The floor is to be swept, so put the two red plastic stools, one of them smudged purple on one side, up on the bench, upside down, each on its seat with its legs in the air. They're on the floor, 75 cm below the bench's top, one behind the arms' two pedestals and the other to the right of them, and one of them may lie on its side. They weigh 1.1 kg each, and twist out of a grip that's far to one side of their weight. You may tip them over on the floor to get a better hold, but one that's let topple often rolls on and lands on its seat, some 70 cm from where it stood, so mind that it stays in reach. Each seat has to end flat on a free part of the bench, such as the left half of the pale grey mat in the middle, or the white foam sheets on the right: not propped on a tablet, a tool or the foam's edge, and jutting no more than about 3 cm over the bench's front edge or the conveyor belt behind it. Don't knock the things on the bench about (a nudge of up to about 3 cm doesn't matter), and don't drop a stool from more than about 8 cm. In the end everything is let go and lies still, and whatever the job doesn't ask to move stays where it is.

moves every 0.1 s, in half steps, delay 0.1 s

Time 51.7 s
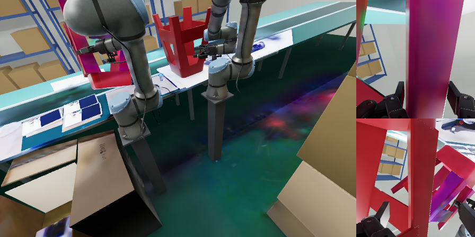C541 R514602545402505517485521404087 L350559482400508501497476403055

hold
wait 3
L499508490504500500490
L500514479511500501490
L501512482509500500490
L502512483509500500490
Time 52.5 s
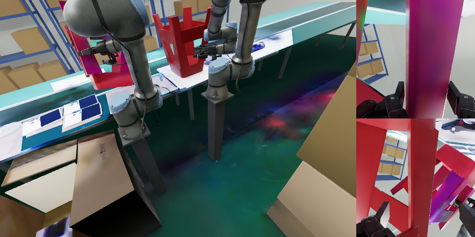C541 R514602545402505517485521404087 L350560480400508501497480402055

L501518482510502499490
L501518482510502499490
L501518482510500499490
L501520482509500500490
L501518482509500500490
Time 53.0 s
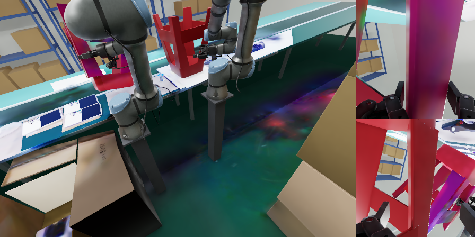C541 R514602545402505517485521404087 L351564477400509502496487401055

L501518482509500500490
L501520482510500499490
L501520482507500499490
L500518484509502500490
L501520482510500499490
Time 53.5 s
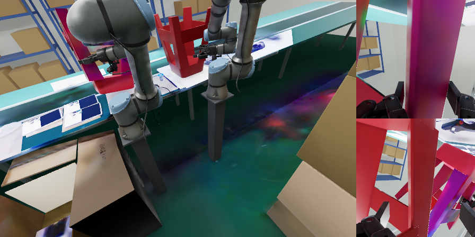C541 R514602545402505517485521404087 L351568473400509504496493400056

L501518482510500499490
L501518485507500499490
L501522482509500500490
L500520484509500500490
L500518484510500499490
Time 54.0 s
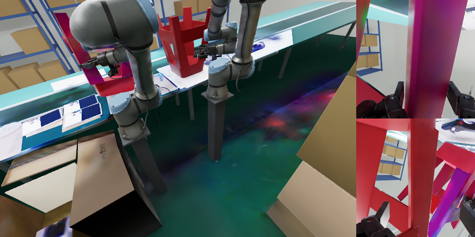C541 R514602545402505517485521404087 L351573469401509504496500400056

L501520482509502500490
L501520485507500499490
L501520485507500499490
L501522485510500499490
L501520485507500499490
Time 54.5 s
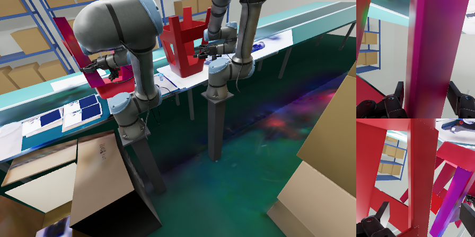C541 R514602545402505517485521404087 L351577466401510505496506400056

L500520487509500500490
L500522484509500500490
L501522485507500499490
L500518487507500499490
L500518488507500499490
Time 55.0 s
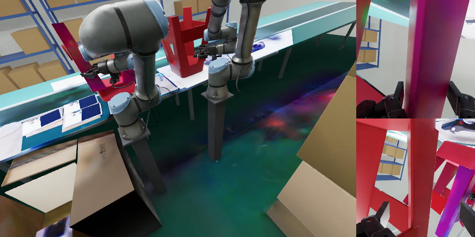C541 R514602545402505517485521404087 L351581463401510506496512401057

L499522486509502500490
L500518487507502499490
L502516488507500499490
L501516489
L500516491504500500490
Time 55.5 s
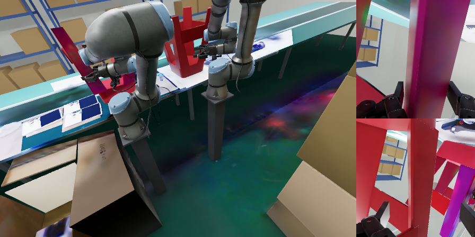C541 R514602545402505517485521404087 L351585460401510506495517402057

L500514491
L500512491504500500490
L502512492504500500490
L501512494
L501510494504500500490
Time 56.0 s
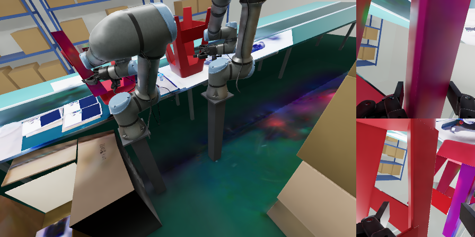C541 R514602545402505517485521404087 L351588458401510507495520402057

L500508496
L500506496
L500506496503500499490
L500506496
L500508496504500500490
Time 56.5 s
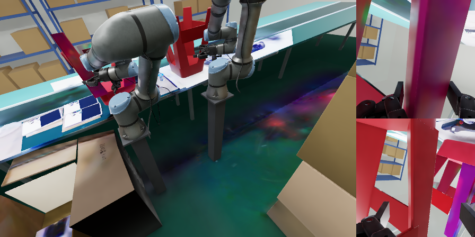C541 R514602545402505517485521404087 L351589457401510507495522403057

L502508496
L500506496
L501504498
L499506497
L501506498503502499490
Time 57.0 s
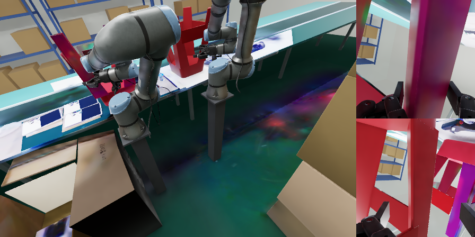C541 R514602545402505517485521404087 L351590456401510507495523403057

L500506496
L502504496
L500506496
L502508496502500501490
L499506497
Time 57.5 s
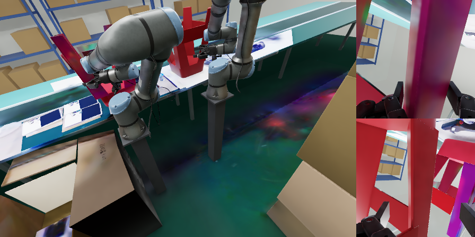C541 R514602545402505517485521404087 L351591456401510508495524403057

hold
hold
hold
hold
L500508500500500500531
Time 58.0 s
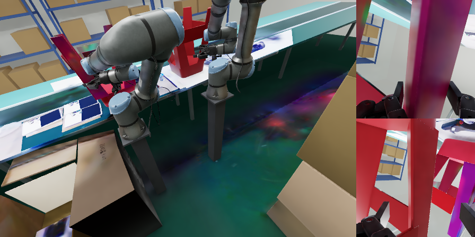C541 R514602545402505517485521404087 L351592455401509508495525403057

L499516502500498500531
L499522502497498501531
L499526502496498500527
L499526502496500500514
L499526502
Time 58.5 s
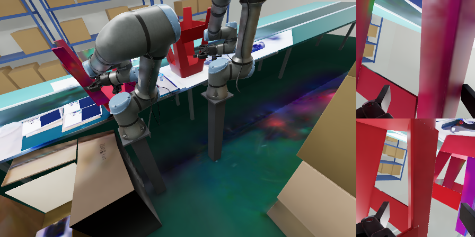C541 R514602545402505517485521404087 L350595456401508507496524403088

L500518500496500500500
L500518500
L500518500
L500520500496500500500
L500518500
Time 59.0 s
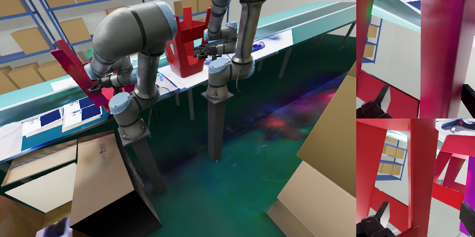C541 R514602545402505517485521404087 L350599456401508506496523403088

L499518502
L501516503
L502514501
L502514501496500500500
L500514500
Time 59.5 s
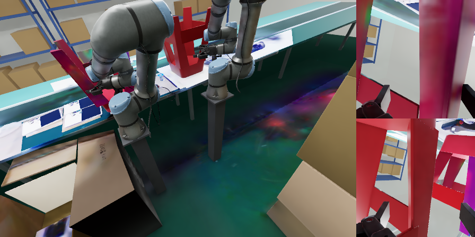C541 R514602545402505517485521404087 L350601457400507506496522403088

L500514500
L500512500
L500512500
L500510500
L500510500
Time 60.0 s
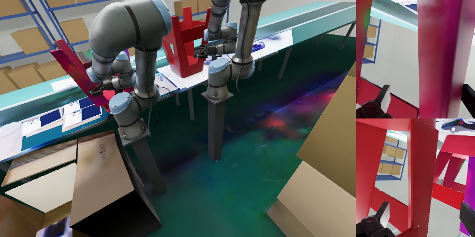C541 R514602545402505517485521404087 L350603457400507506496521402088

L500510500
L502510501
L502510501496500500500
L503510499
L500510500
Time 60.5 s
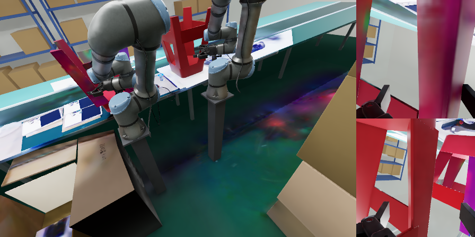C541 R514602545402505517485521404087 L350604457400507505496520402088

L500510500
L500510500
L501512498
L501510498
L501508498
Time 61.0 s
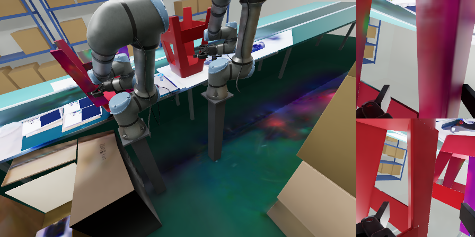C541 R514602545402505517485521404087 L349605457400507506496520402088

L503504499
L503504499
hold
hold
hold
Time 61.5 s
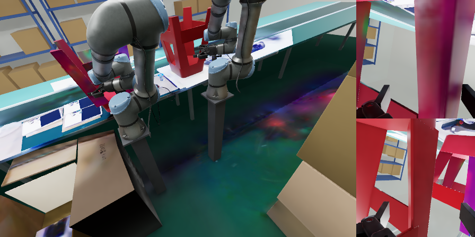C541 R514602545402505517485521404087 L350606457400507506496519402088

hold
L510500499
L521498500
L530498500
L530496500
L530496498
L530496500
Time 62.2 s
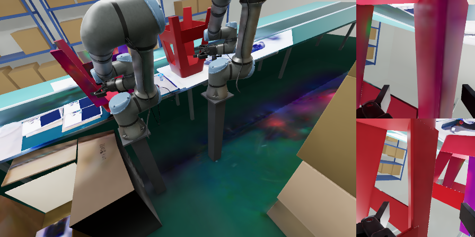C541 R514602545402505517485521404087 L355605456400507506496519402088

L530496500
L530496500
L530496500
L530496500
L530496500
